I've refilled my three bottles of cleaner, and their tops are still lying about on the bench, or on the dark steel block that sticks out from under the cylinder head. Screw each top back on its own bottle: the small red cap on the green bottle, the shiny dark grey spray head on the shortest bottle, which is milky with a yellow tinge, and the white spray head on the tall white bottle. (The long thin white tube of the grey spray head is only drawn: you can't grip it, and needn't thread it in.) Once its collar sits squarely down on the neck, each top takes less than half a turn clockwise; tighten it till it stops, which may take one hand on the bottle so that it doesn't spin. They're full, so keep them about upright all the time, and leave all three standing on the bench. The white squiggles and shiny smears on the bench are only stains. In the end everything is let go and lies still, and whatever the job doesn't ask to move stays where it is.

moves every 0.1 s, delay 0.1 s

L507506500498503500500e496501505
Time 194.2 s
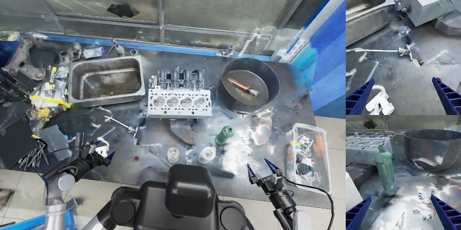C567 R616741286470524592595503530104e604696169 L416744304540557572587500451104e402704192

L526523499493510502500e488504517
L548541495488519505500e478507533
L560550488485526509500e474506546
L556552481485529514500e475503555
L543548477487529518500e479498557
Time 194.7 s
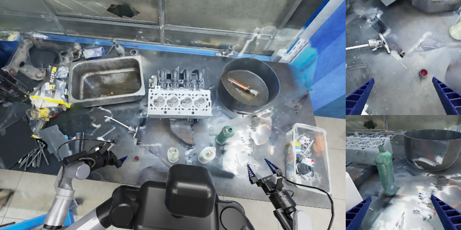C567 R616741286470524592595503530104e604696169 L435763301550574545570497428104e394705205

L527538477490525519500e486494551
L512527482494519516500e492492540
L505515490497512510500e496494524
L502506496499504504500e499498510
hold
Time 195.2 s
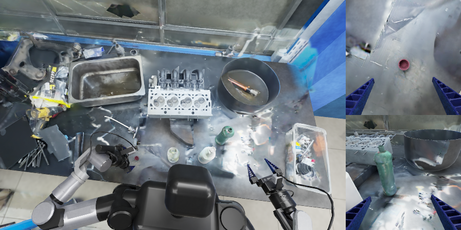C567 R616741286470524592595503530104e604696169 L444778293539590518543500410104e387703226

hold
hold
hold
L502505500500500500460
L504511501500501500460
L506513501499501500471
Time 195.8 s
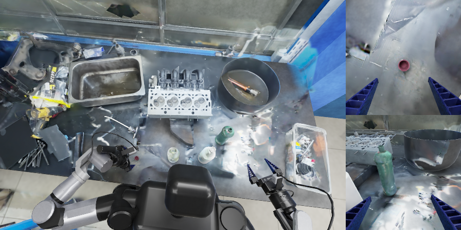C567 R616741286470524592595503530104e604696169 L445780293539590518542500409080e387703227

L505513503500500500490
L505513503
L505512502
L505512503
L503508502
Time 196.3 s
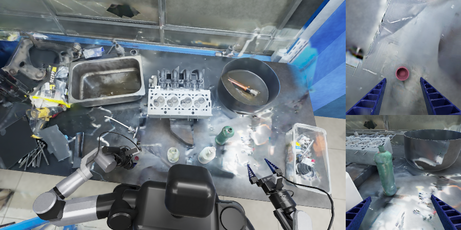C567 R616741286470524592595503530104e604696169 L448786294539590518541500409061e386701232

L502507502
L503509503
L503509503
L501505502500500501460
L500501502500500501460
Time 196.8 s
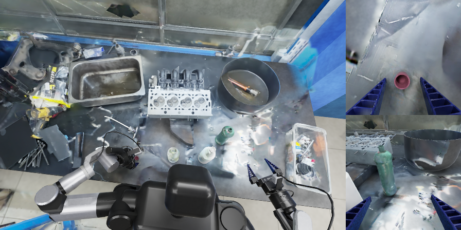C567 R616741286470524592595503530104e604696169 L450791295539590518542500409054e386700237

L500500501500500500460
L500500501500500500473
L500500501500500500477
L499500501500500500477
L499500501500500500477
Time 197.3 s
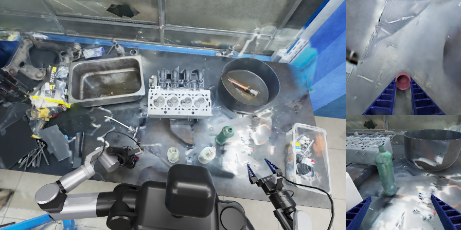C567 R616741286470524592595503530104e604696169 L450791295538591517541500409024e386699238

L499494501
L500488500
L500485499
L501485499
L501486500
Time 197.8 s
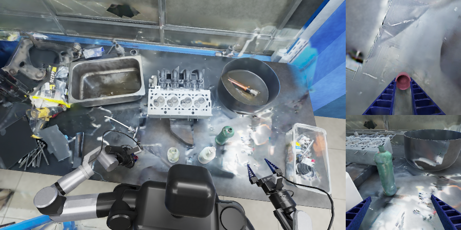C567 R616741286470524592595503530104e604696169 L450787295538591518542500409024e386699236

L501487499
L500493499
L500498499
hold
hold
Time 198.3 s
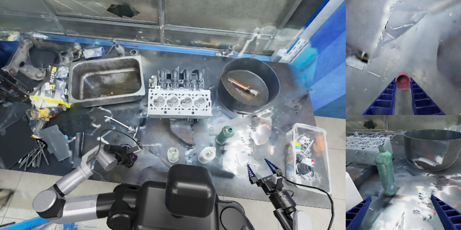C567 R616741286470524592595503530104e604696169 L450782296538591518542500409024e386700234

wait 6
L502499500500499499490e500501500
L508497501498495496490e500504499
L516494503496491491490e500508500
L524490506495487487490e500511500
L530486508493483483490e500515500
L536481509490481479490e501518502
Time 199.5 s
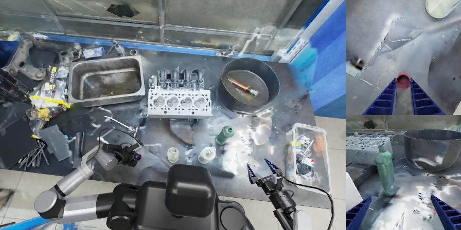C567 R616741286470524592595503530104e604696169 L458779296549585519554486417024e386704234

L540475511487479476490e502521504
L544469513484479474490e503524507
L547463514481480472490e504526510
L548457514478481470490e506527513
L547452513475483469490e507527515
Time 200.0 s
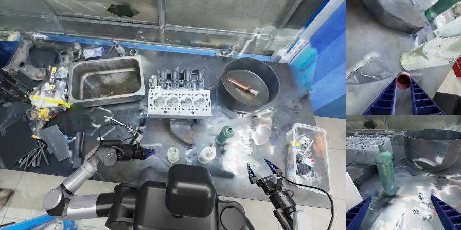C567 R616741286470524592595503530104e604696169 L481762302578559522561436453024e388716237

L544447512472486469490e509527518
L542444510470490469490e511527521
L538443509468493470490e513525523
L534443507467497472490e515523525
L531445506468501475490e516520527
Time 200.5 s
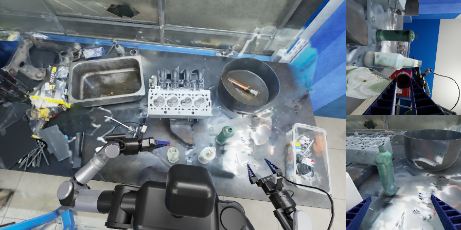C567 R616741286470524592595503530104e604696169 L503733307597517519515402511024e393729247

L527448504468504477490e517517527
L523452502470506480490e517514525
L520458501472507483490e517511524
L518464501475508486490e516508522
L515471500478508489490e514506520
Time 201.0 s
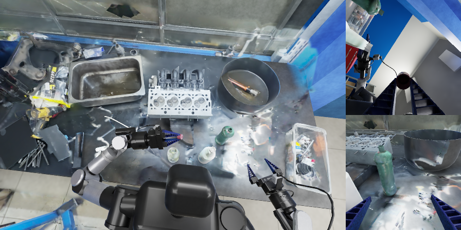C567 R616741286470524592595503530104e604696169 L516707308598484509482425563024e400737259

L512477500483507491490e512504516
L508483501488506494490e509503512
L505491502492503497490e506501507
L502497501e502500503
hold
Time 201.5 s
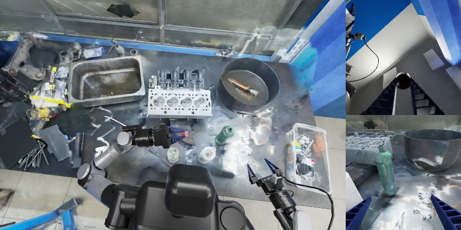C567 R616741286470524592595503530104e604696169 L520698308596473505480445581024e405739266

hold
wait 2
R498499502501499499500e502500501
R493495509502494495500e508502505
R486491518505488490500e517504511
R479484526508483485500e524505517
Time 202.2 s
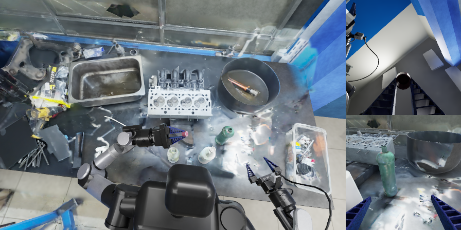C567 R614740288466524591593497536104e606696171 L520698308596473505480445581024e405739266

R472479532511480481500e529505523
R465474535515476477500e533504530
R458470536518472474500e535502537
R453465534521470471500e534498542
R448461531524469469500e531494546
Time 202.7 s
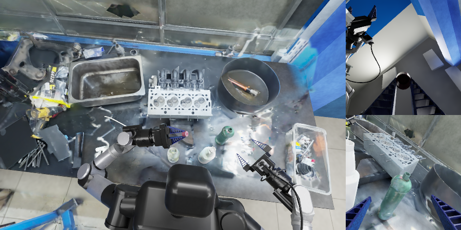C567 R595727305437520575560451563104e621697187 L520698308596473505480445581024e405739266

R443459526527469468500e527489550
R440458520529468468500e521484551
R438459513531468468500e515479552
R439461506532469469500e509474549
R441464499531470471500e502471545
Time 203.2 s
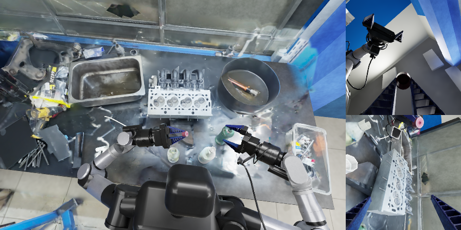C567 R564707314416531544484407534104e632689213 L520698308596473505480445581024e405739266

R445468495530471473500e497469541
R449473492529473475500e493469535
R456478489526476478500e490472528
R463484488522480482500e489475522
R471488490518484485500e489479516
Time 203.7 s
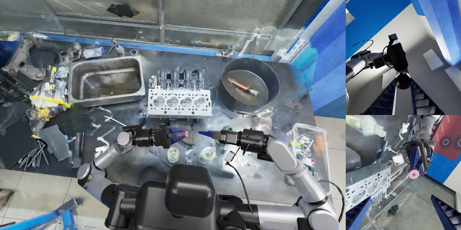C567 R537693309417551523444424466104e629674232 L520698308596473505480445581024e405739266

R479492491514488489500e490483510
R488495495508493494500e494490505
R495498498502497498500e497496503
hold
hold
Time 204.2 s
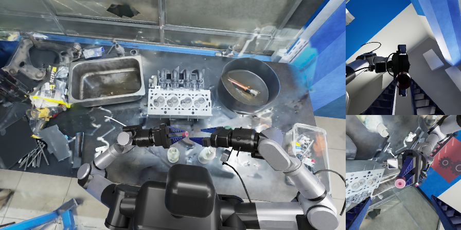C567 R529690305421557520442440445104e625668236 L520698308596473505480445581024e405739266

hold
hold
R496504502500500500460
R492507503500500500460
R490508503500500500462
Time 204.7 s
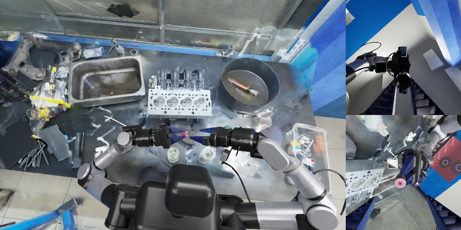C567 R529690306421557521442440445089e625668236 L520698308596473505480445581024e405739266

R491507503500500500481
R492507502500500499492
R493507502
R494506502
R496505502
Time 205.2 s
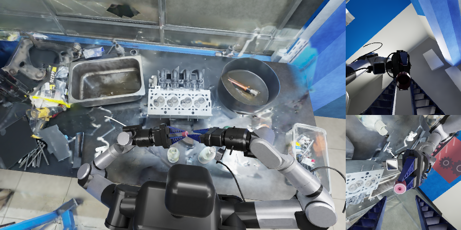C567 R524693307421557521442440445051e623666239 L520698308596473505480445581024e405739266

R496505501
R496505501
R496504501
R496504501
R496504501
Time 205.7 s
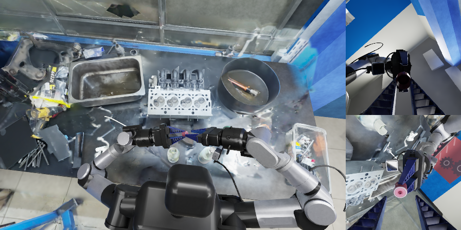C567 R522695308421558521442440445051e623665240 L520698308596473505480445581024e405739266

R497504501
R498503500
R498503500
R497503501
R497503501
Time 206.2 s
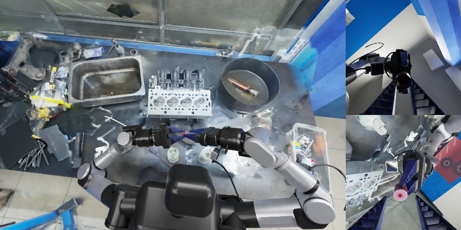C567 R520697308421558521442440445051e622664241 L520698308596473505480445581024e405739266

R498503500
R498503500
R497503500
R497503500
R497503500
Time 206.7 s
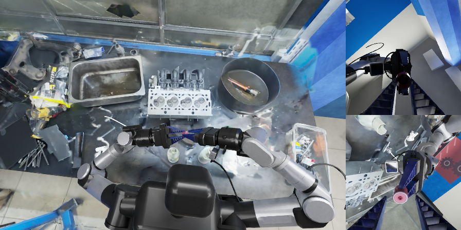C567 R519698309421558521442440445051e621663242 L520698308596473505480445581024e405739266

R498503501
R498503501
R498502500
R499501499499500500460
R500500499499500500460
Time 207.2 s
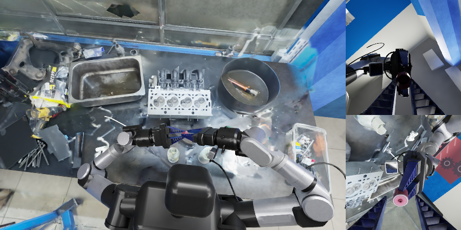C567 R518698309421558521442440445051e621663243 L520698308596473505480445581024e405739266

R500500500500500500465
R499500500500500501477
R500500500500500501477
R500499500500500500477
hold
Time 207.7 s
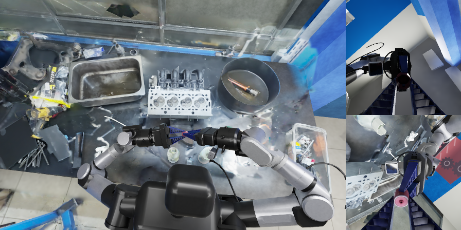C567 R518699309421558520442440445024e621663243 L520698308596473505480445581024e405739266

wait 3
L500500500501500500540
L500500500501500500540
L500500500500500500540
L500500501500500500540
L500500501500500500538
L500500500500500500523
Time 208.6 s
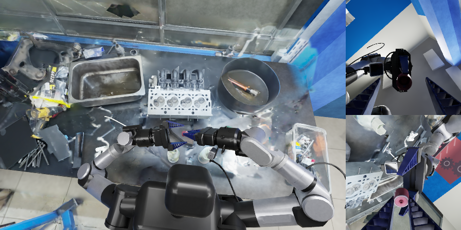C567 R518698309421558520442440445024e621663243 L520698308596473505480444581080e405739266

L500500500500500500508
hold
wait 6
L488503500e495500491
L465510500e486501474
L459513502e485501470
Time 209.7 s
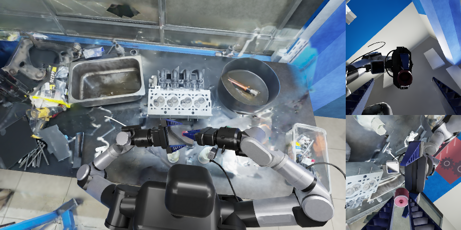C567 R518698309421558520442440445024e621663243 L516699307596473504481444581103e404739264

L478507504e492500483
L494502502
hold
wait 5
R504506503498500497490e497497503
R518521511495500489490e490489508
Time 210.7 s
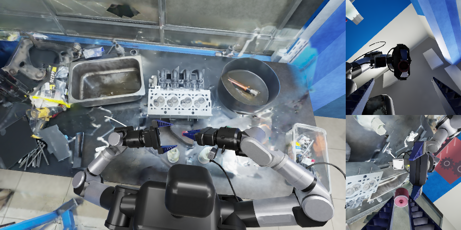C567 R518699309421559520441440445024e620662243 L509701308596473505480445581103e401740257

R538533521492501480490e481480513
R558535525490504474490e474474513
R569526523490507473490e471473509
R567512517492507476490e473476504
R546502510496505485490e482485501
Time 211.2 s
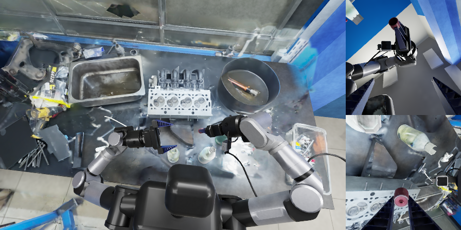C567 R544715319453588512418462457024e609652248 L508701308596473505480445581103e401740257

R519498505500503495490e493494499
R503499501
hold
hold
hold
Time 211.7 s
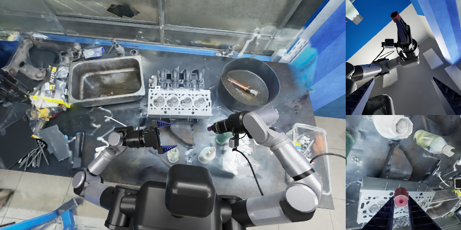C567 R552715321462592512414469461024e605649248 L508701308596473505480445581103e401740257

R508506503498501497490e495497504
R532521509494505490490e483493514
R560533514490510482490e473491523
R577532513488513477490e467493528
R574521509490511477490e469496527
R551510505494507484490e479499517
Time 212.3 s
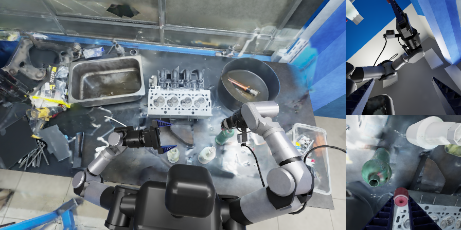C567 R572725326485599504405487473024e595645256 L508701308596473505480445581103e401740257

R522504502498503493490e492500507
R505501501
R501501500
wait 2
L501500501e501500502
L504503504498501501500e504502505
L508507508496502502500e508505510
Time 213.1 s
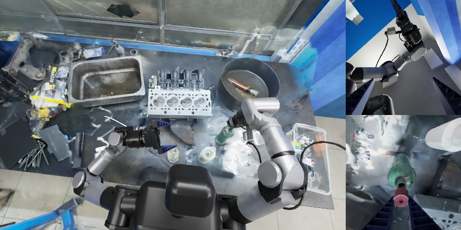C567 R585728328500600500402500479024e589645260 L509702308596474505481445581103e402740258

L513510510495503503500e512507514
L518513513494504504500e516508518
L523515515493504505500e521509522
L529519516491504507500e524509524
L535521515490505508500e528507527
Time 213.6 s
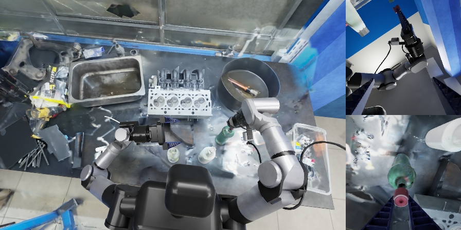C567 R585728328500600500402500479024e589645260 L517709315598482502490454588103e409743266

L540523514489505510500e532504529
L544526513488505512500e535501530
L548527511489505513500e538498531
L550529509489505515500e540495530
L550529507490504516500e541492528
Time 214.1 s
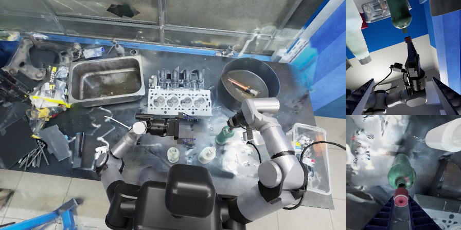C567 R585728328500600500402500479024e589645260 L536722323600500497503472596103e423745280

L549529505491502517500e540489525
L546529502492500517500e539487522
L542527501494499517500e537486518
L537525501495499516500e536484516
L532521501496498514500e532484513
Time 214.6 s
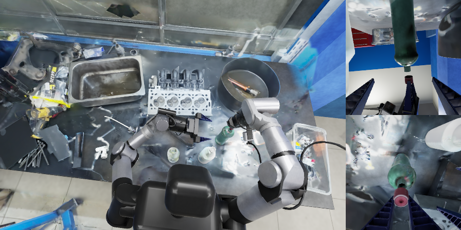C567 R585728328500600500402500479024e589645260 L562740327594532493510494599103e445739294

L526519501498497513500e528486509
L520515500499498511500e523488507
L515510500500499508500e517490505
L509506501500499504500e510494502
L504502499e504498501
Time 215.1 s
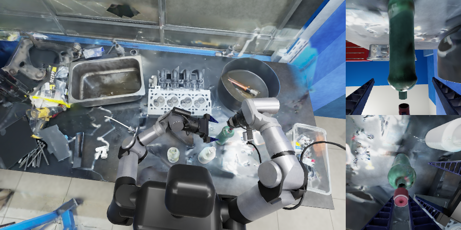C567 R585728328500600500402500479024e589645260 L573748328587549495506500600103e456733298

hold
hold
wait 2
R500503500
R499506499
R499507498
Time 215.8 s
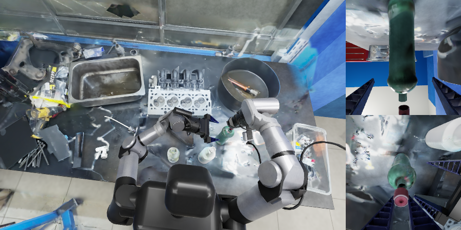C567 R585729328500600500402500479024e589645260 L573748328587550495506500600103e457733298

R500506499
R500505499
R500506499
R500505500
R501505500e507503500
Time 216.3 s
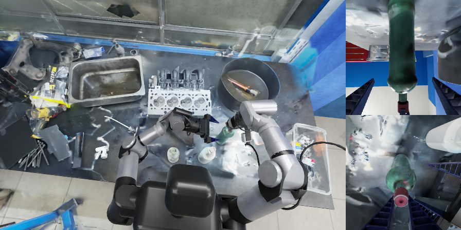C567 R585732328500600500402500479024e589645260 L573748328587550495506500600103e457733298

R501504500e507504500
R498503499
R499502500
R500503500
R500503500
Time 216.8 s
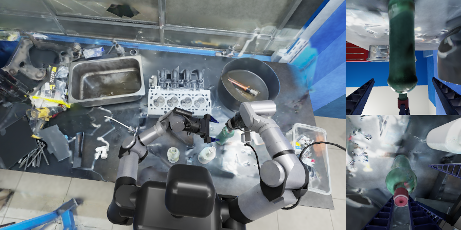C567 R585734328500600500402500480024e591647260 L573748328587550495506500600103e457733298

R500503500
R500503500
R500503500
R500503500
R500503500
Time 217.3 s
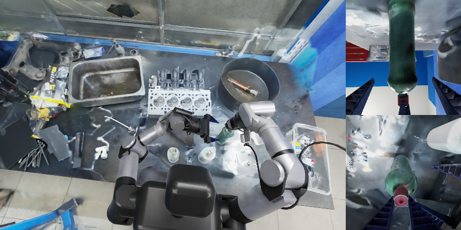C567 R585735328500600500402500479024e592647261 L573748328587550495506500600103e457733298

R500503500
R500503500e506503500
R500502500e506503500
R499501499
hold
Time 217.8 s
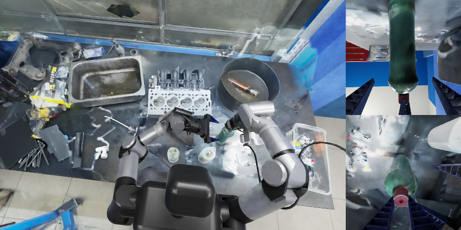C567 R585736328500600501402500480024e593648261 L573748328587550495506500600103e458733298

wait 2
L509505500e508500499
L528515499e525502496
L541526496e538503492
L533524495e531502492
L513513499e513501496
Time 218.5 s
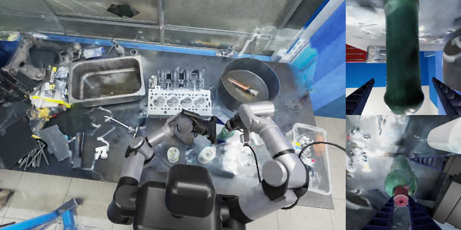C567 R585736328500600500402500479024e593648261 L585755327587549495506500600103e467734297

L501504503
L499501502
hold
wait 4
L500500501500500500460
L500500501500500500460
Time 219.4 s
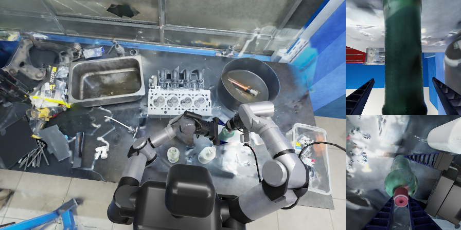C567 R585736328500600500402500479024e593648261 L587757327587550495506500600096e470734296

L500500500500500500460
L500500500500500500460
L500500500500500500460
L500500500500500500460
hold
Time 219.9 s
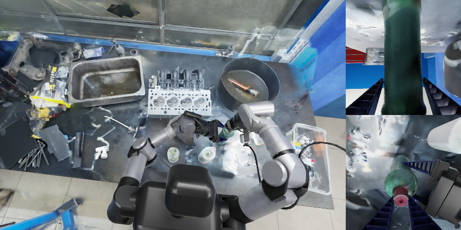C567 R585736328500600500402500479024e593648261 L587757327586550495506500600071e469734296

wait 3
R500502500
R500503500
R500504500
R500504499
R500503499500517500490 Le496492505
R500503499500534500490 Le495490506
R501503498499537500490
R500502499500537500490
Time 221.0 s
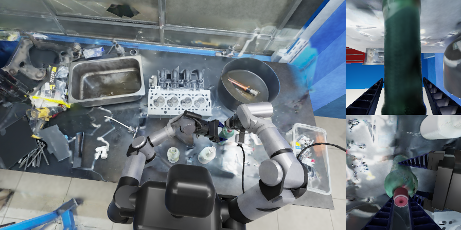C567 R585737328500600501401500512024e590646261 L587757327586550495506500600071e468732297

R500501499500538500490e490497502
R500501499500538500490e492499503
R500500500500500500490
R500500500500500500490
R500500500500514501490
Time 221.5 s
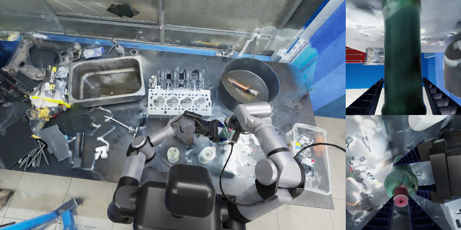C567 R585737328501600501407501537024e587645261 L587757327587550495506500600071e468732298

R500500500500505500490
hold
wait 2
R500500500500517500490
R500500500500534500490
R500500500500538500490
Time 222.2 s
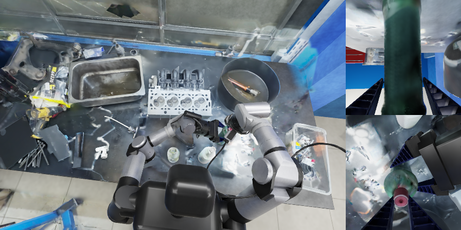C567 R585737328500600500423500564024e584645262 L587757327587550495506500600071e468732298

R500500500500538500490e493501505
R500500500500538500490e497502505
R499500501500537500490
R500500501500537500490
R500500501500538500490
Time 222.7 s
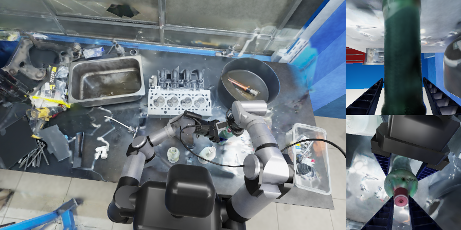C567 R585737328501600500485500599025e578645265 L587757327586550495506500600071e468732298

R500500501500538500490e498504506
R500500501500538500490e503505506
R499499502501538501490
R499499502501538500490
R500499502500538500490
